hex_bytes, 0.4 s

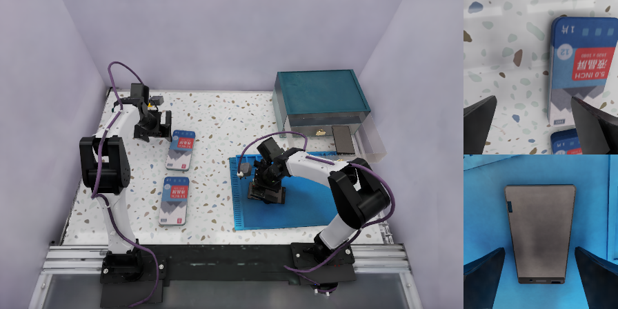R 152 932 408, -32 95 3, 15 2 99, 84. L -263 884 604, 17 92 35, 99 -15 -8, 86. Camera 957, 2 86 52, 100 -2 0

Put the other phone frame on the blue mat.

85079B61C8367C290201E800800800800800800000
